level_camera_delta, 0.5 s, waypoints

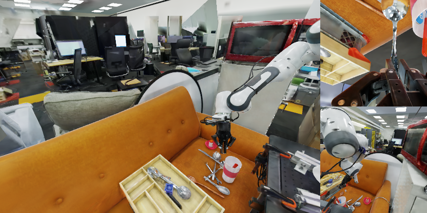R 343 588 516, -10 80 -60, 99 6 -8, 15. Camera 903, -1 49 87, 100 3 0

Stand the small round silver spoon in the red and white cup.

R559472489466510498485
